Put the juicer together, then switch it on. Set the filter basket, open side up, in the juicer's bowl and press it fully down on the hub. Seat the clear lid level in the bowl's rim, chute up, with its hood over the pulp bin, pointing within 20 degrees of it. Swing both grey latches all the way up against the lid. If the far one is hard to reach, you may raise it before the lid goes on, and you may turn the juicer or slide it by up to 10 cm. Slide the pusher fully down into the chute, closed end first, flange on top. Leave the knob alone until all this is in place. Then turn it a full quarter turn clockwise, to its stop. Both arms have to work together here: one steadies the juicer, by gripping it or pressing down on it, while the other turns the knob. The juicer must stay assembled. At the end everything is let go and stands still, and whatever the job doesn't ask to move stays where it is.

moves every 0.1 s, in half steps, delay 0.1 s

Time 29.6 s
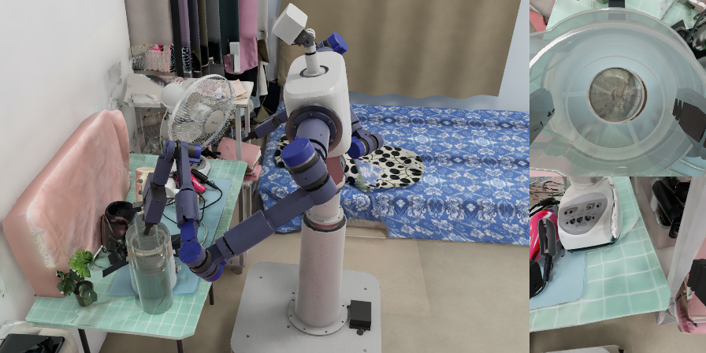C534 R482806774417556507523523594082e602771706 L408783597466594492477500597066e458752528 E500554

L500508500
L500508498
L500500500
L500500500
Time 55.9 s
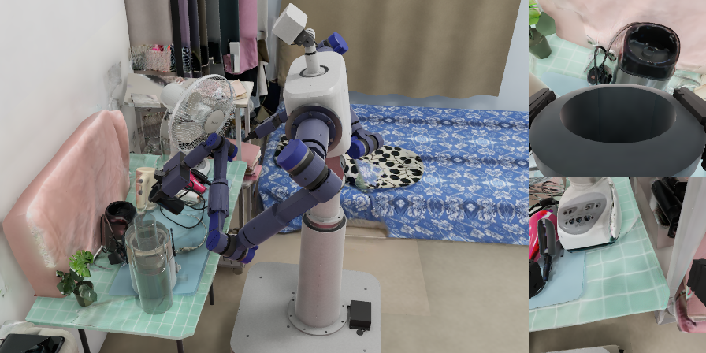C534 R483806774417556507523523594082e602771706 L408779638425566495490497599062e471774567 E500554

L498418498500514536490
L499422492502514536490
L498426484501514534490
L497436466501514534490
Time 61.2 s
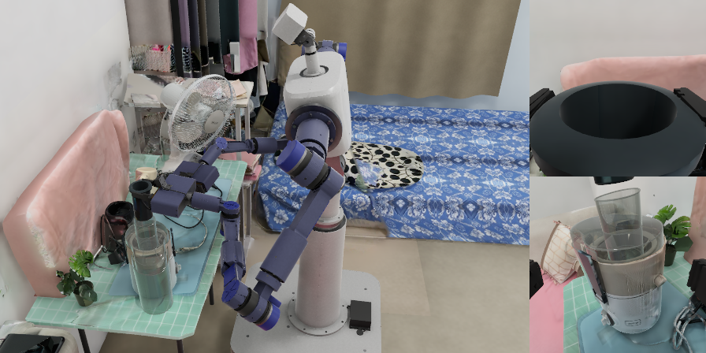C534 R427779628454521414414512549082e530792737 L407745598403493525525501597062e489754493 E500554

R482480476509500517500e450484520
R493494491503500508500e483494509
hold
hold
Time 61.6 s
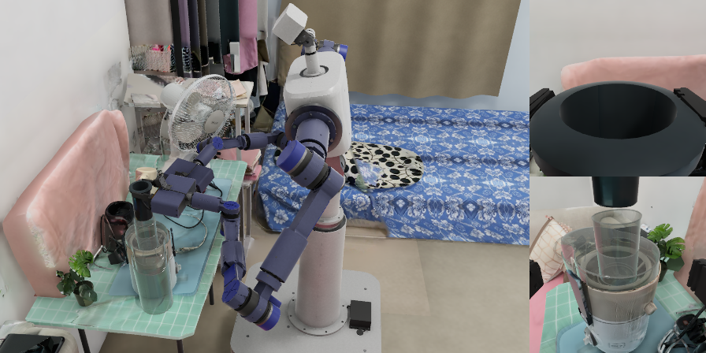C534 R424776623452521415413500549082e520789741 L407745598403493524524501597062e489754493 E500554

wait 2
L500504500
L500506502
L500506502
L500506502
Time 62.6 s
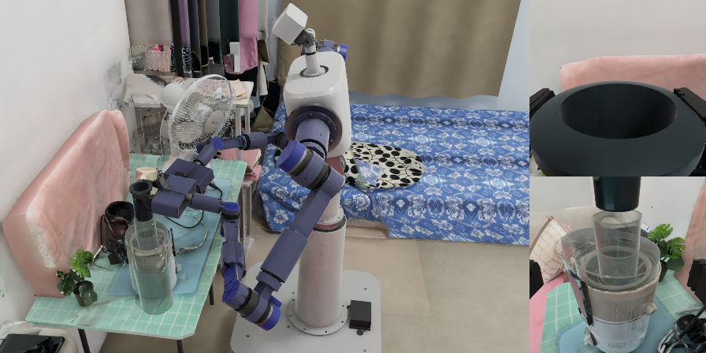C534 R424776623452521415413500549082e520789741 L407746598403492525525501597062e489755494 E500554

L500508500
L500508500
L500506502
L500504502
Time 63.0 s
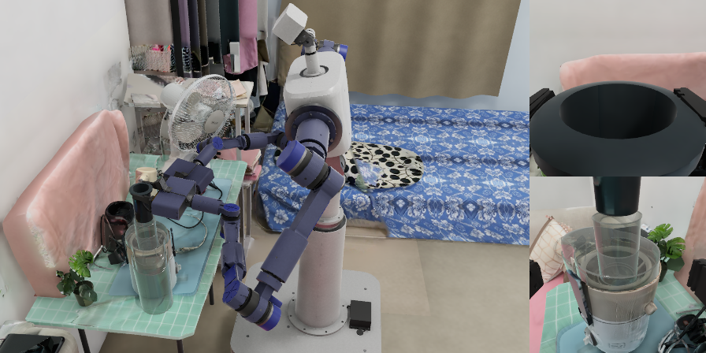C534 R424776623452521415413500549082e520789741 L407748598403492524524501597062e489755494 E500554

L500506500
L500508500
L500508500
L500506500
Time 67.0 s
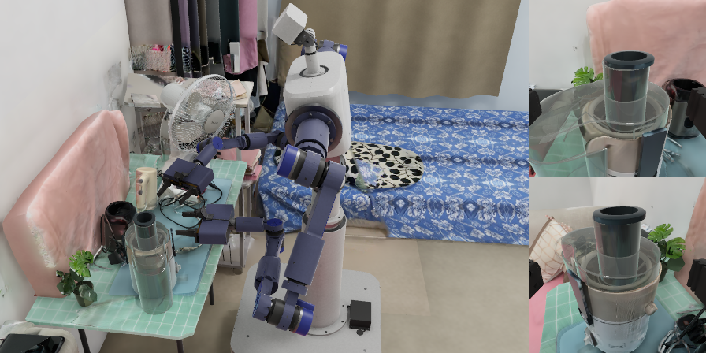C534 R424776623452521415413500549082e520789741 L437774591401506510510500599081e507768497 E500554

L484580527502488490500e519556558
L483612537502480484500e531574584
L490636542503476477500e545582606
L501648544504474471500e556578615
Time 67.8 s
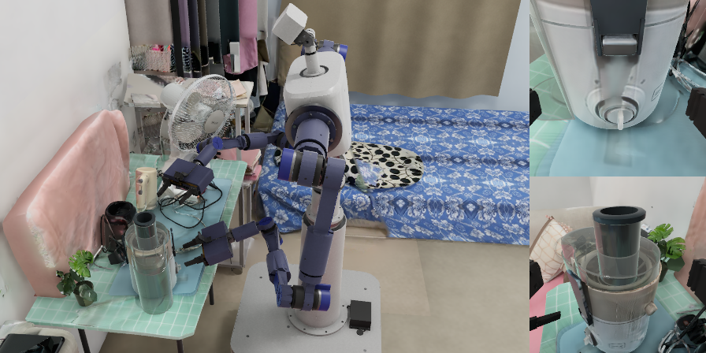C534 R424776623452521415413500549082e520789740 L437822604408536482480500598081e522791531 E500554

L511526508501496494500e515506520
L502506502
hold
hold
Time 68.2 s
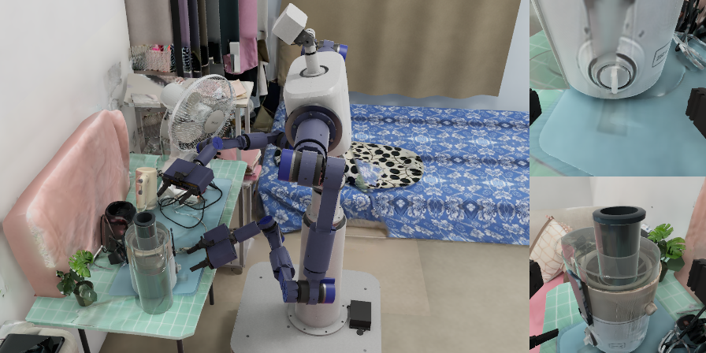C534 R424776623452521415413500549082e520789740 L439827605411540478477501597081e526793537 E500554

hold
R497500492e493496497
R485506470502500498500e476486488
R471512446501498496500e452470475
R460512425503498495500e434454466
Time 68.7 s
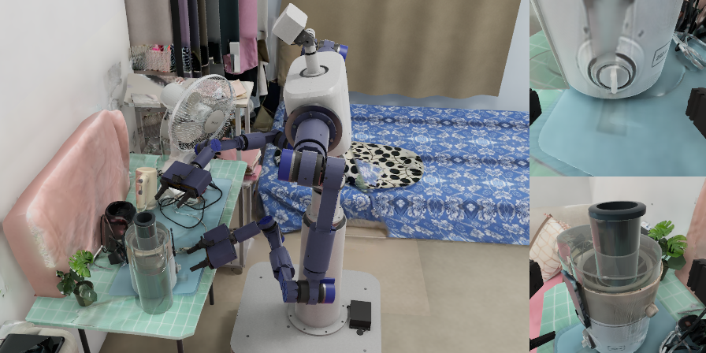C534 R422777621452522415413501549082e518788740 L439827605411540478477501597081e526793537 E500554

R457512416505498495500e425442457
R457512418508500497500e426434455
R458512426508500499500e432432456
R464510439508500501500e441434461
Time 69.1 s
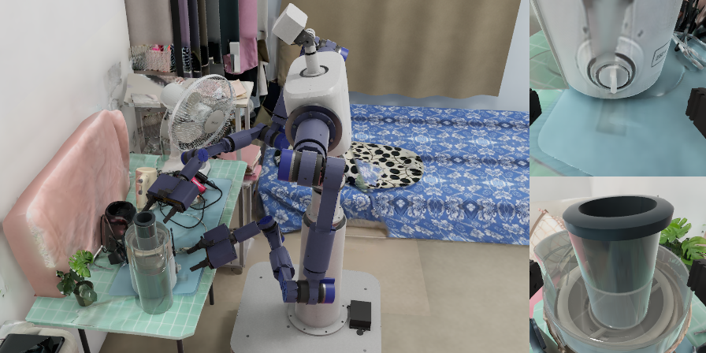C534 R412781604453528416413502549082e502775731 L439827605411540478477500597081e526793537 E500554

R471508456506502499500e457446470
R482504474e475466480
R495500491e491486491
hold
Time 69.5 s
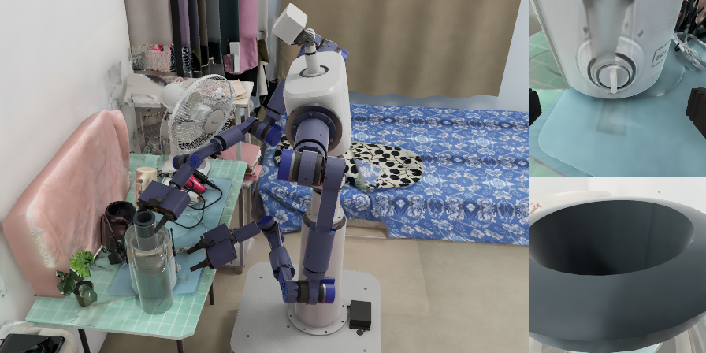C534 R407783596453531417413501550082e494766725 L439827605411540478477500597081e526793537 E500554

hold
hold
hold
R500500498502500500470 L500500500500500500460
R500500498502500500470 L500500500500500500460
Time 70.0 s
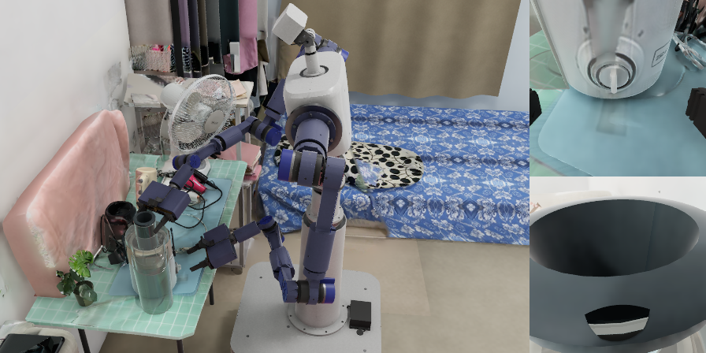C534 R407783596453531417413500550077e494765725 L439827605411540478477500597075e526793537 E500554

R500502500500500500482 L500500500500500498460
R500506500500500500486 L500500500500500500468
R500506500500500500486 L500500500500500500480
R500502500500500500486 L500500500500500500491
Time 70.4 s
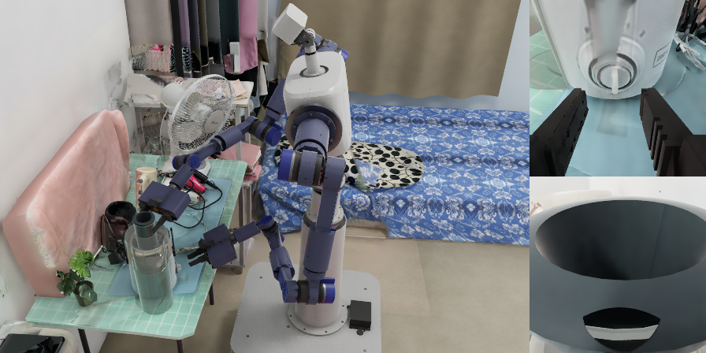C534 R407783595453531417413500549067e494765725 L439827605411540478476500597026e526793537 E500554

R500504500e491494505
R500506498e491494505
R500506500
R500504500
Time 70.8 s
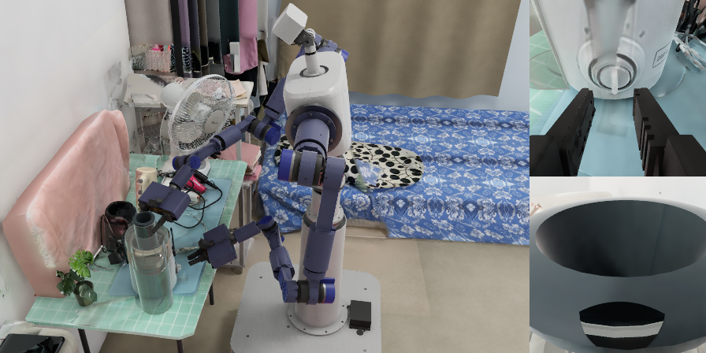C534 R407783595453530417413500549067e493764726 L439827605411540478476500597021e526793537 E500554

hold
hold
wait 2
L485510496496502499500e492500499
L458526488490504498500e475498496
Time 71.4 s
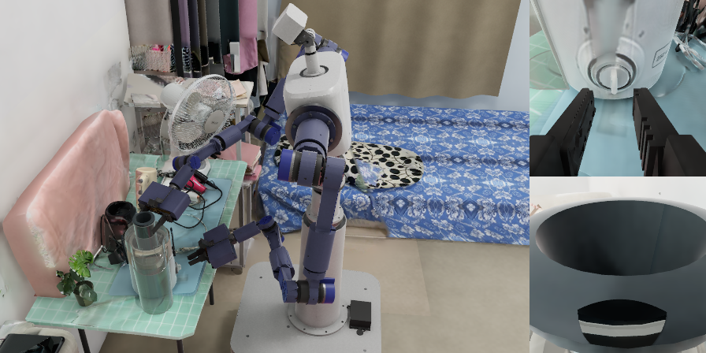C534 R407783595453530417413500550067e493764726 L438828605411540479477501597021e525793537 E500554

L451530485490504498500e469496495
L472514490494502499500e483498497
L493502497
hold
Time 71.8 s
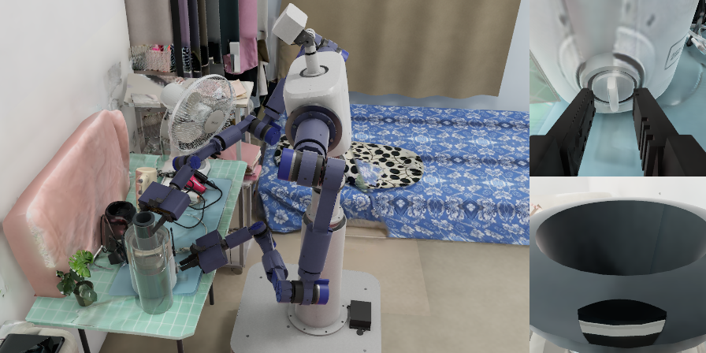C534 R407783595453530417413500550067e493764726 L432832603411540478479506598021e522793537 E500554

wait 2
L498500498
L496500499
L496500499
L496502499
L494502499
L496500499
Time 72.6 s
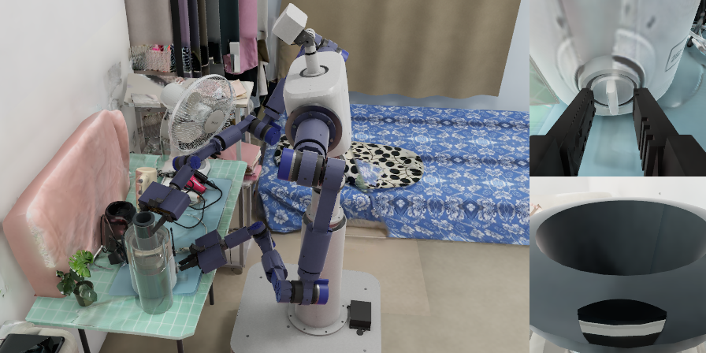C534 R407783595453530417413500550067e493764726 L431832603411540478479507598021e521793537 E500554

L496500499
L495500497
L495500497
L500500500
hold
hold
L502500500
L504498499
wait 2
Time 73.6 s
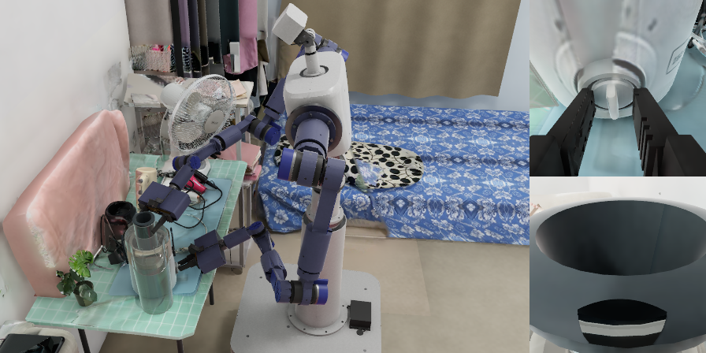C534 R407783595453530417413500549067e493764726 L430832603411540478479507598020e521793536 E500554

hold
hold
L502502500500500500479
L504504499500500500479
L502502500500500500491
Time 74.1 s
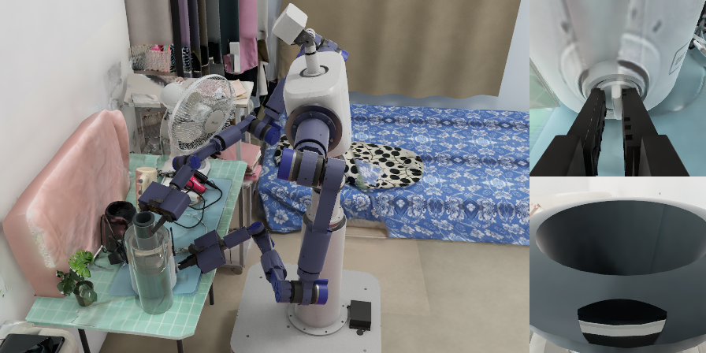C534 R407783595453530417413500549067e493764726 L430832603411540478479507598007e521793536 E500554

hold
hold
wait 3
L502500500479510493496
L502502500458520488496
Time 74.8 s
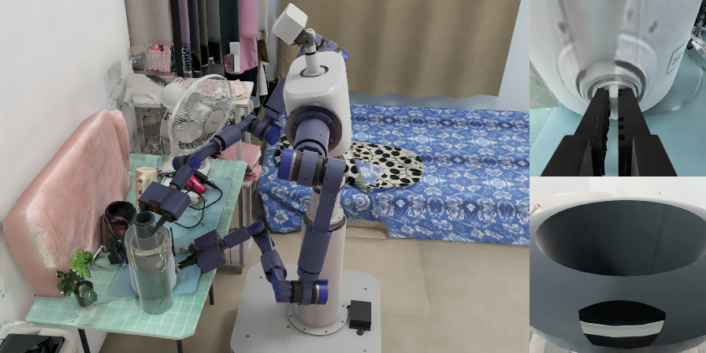C534 R407783595453530417413500549067e493764726 L430832603411540478480510598004e520793536 E500554

L500502500439528483496
L498500500422534482495
L498500500420536480495
L500500500420538480495
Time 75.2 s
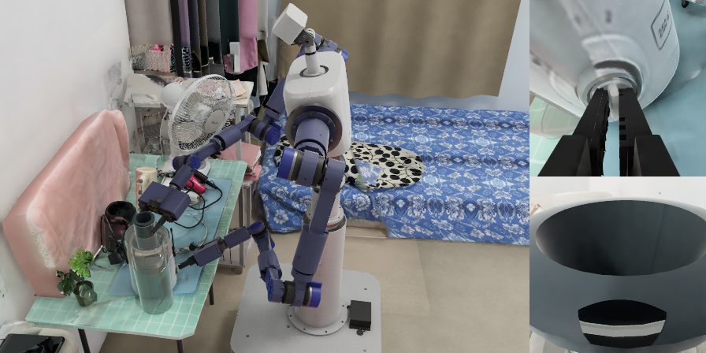C534 R407783595453530417413500549067e493764726 L431832603411540477501550586005e516792535 E500554

L500502498426534481495
L498500498433530484495
L498500500445524486495
L498500500458520488495
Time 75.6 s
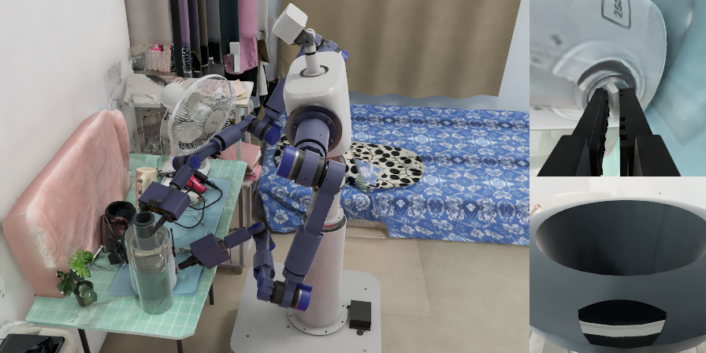C534 R407783595453530417413500550067e493764726 L431832603411540477530588538006e508790534 E500554

L500500500469514493495
L500500500477510495495
L500500500481508495495
L500500500483508495495
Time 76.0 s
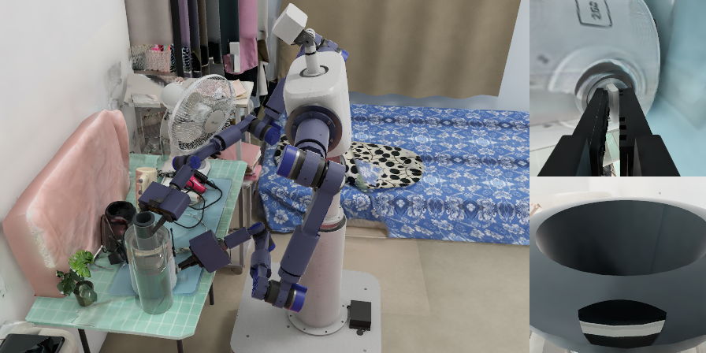C534 R407783595453530417413500549067e493764726 L431832603411540477537592514005e504789534 E500554

L500500500483508495495
L500500498483508497495
L498500500483508497495
L500500500500500500495
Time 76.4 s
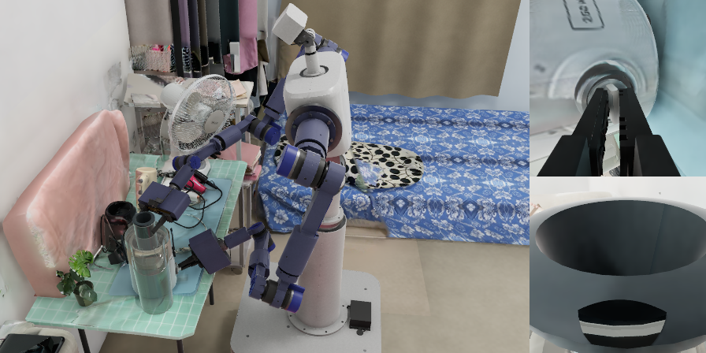C534 R407783595453530417413500549067e493764726 L431832603411540477541591503006e503788534 E500554

L500500500500500500494
hold
hold
hold
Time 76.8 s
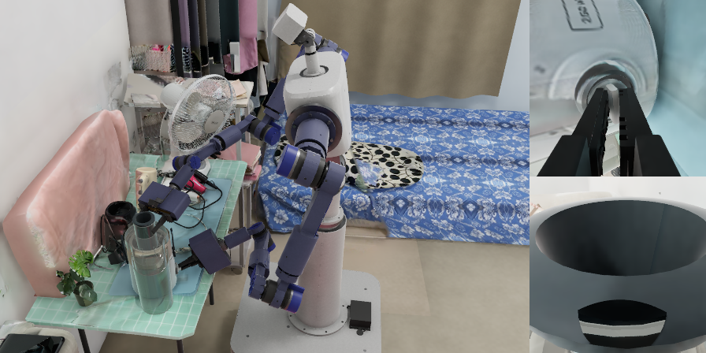C534 R407783595453530417413500549067e493764726 L431832603411540478541591503006e503788534 E500554

hold
L502498500498502500515
L504498501498500500515
L527482506502498500509
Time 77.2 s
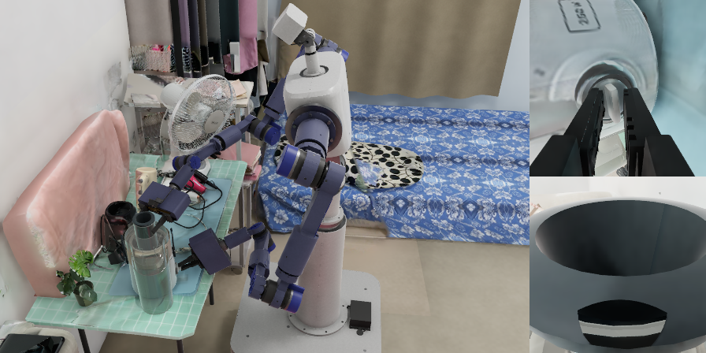C534 R407783595453530417413500549067e493764726 L431832603411540478541591499015e503788534 E500554

L549466513
L557462513
L557462513
L534480509
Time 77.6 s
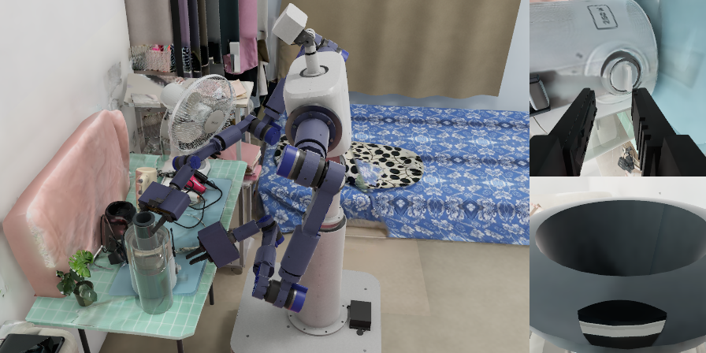C534 R407783595453530417413500549067e493764726 L440825605411540477541591499019e505789535 E500554

L510496502
hold
hold
R500498500500500500516
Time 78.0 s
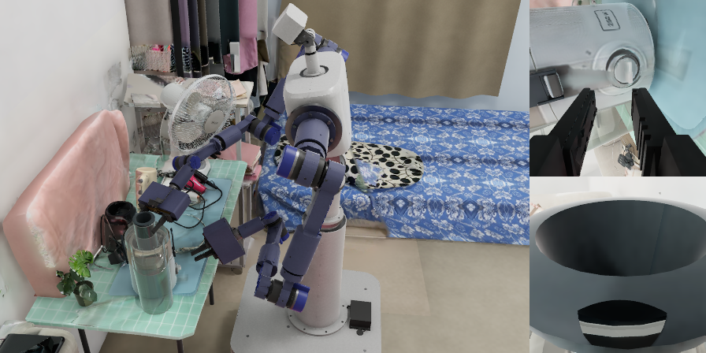C534 R407783595453530417413500549067e493764726 L443823606411540477541591499019e507790536 E500554

R500496500500500500516
R508484515500500500510
R517474532
R526464551
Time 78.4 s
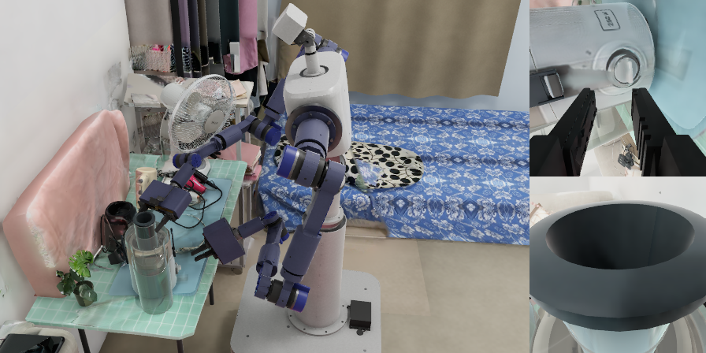C534 R409781597453531417413500549082e494766728 L443823606411540477541591499019e507790536 E500554

R533458560
R534456566
R536456565
R520476537
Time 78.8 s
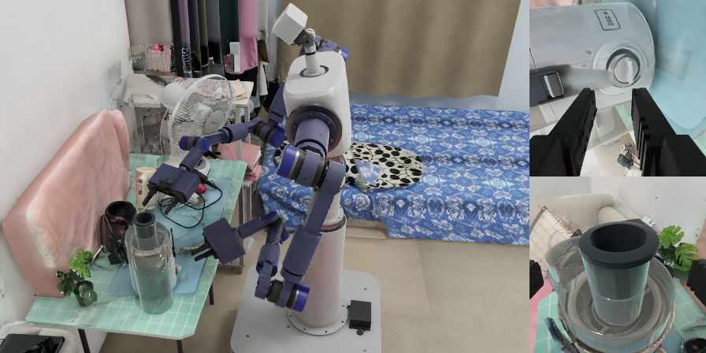C534 R416772609453531417413500549082e498774737 L443823606411540477541591500019e507790536 E500554

R503494510
hold
hold
hold
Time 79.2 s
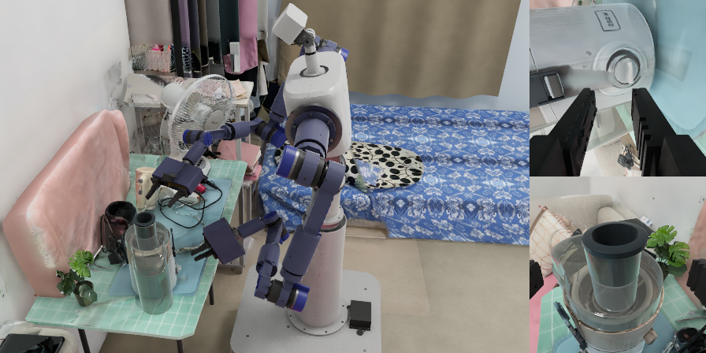C534 R417771613453531417413500550082e499776740 L443823606411540478541591500019e506790536 E500554

hold
hold
hold
hold
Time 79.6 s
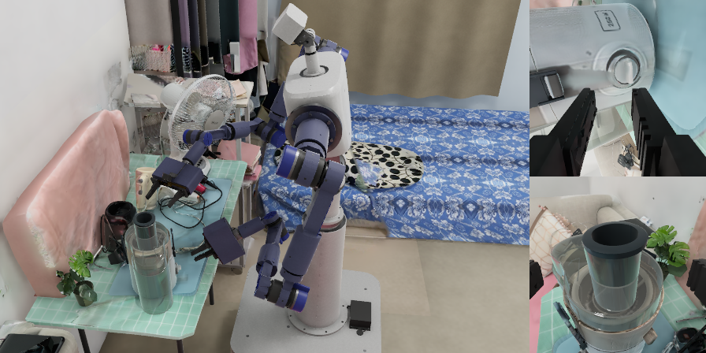C534 R417771613453531417413500550082e499776740 L443823606411540478541591500019e506790536 E500554

hold
hold
hold
hold
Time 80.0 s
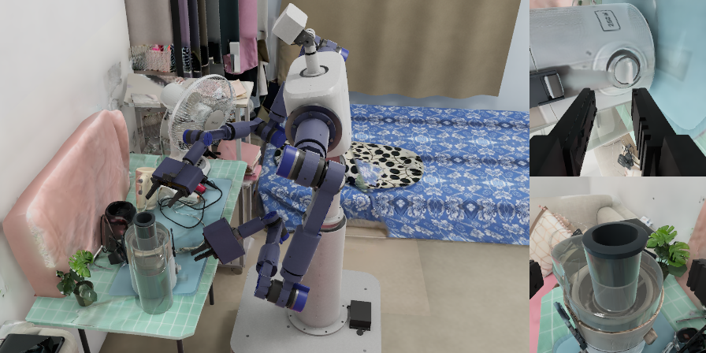C534 R417771613453531417413500550082e499776740 L443823606411540478541591500019e506790536 E500554

hold
hold
hold
hold
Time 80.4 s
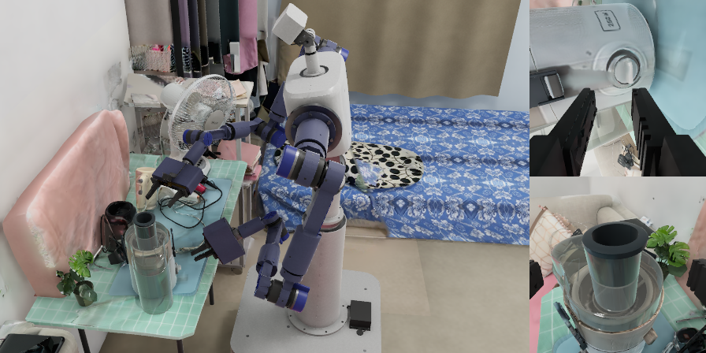C534 R417771613453531417413500550082e499776740 L443823606411540478541591500019e506790536 E500554

done
